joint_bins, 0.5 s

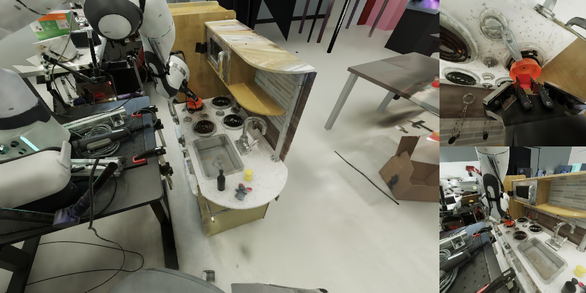R joints -4 70 35 -99 -136 152 109, 554 378 70, 52 24 -82, -41 91 1, 30. Camera 431 -603 662, 19 68 -71, 96 -27 0

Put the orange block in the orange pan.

129 136 128 135 124 127 128 1
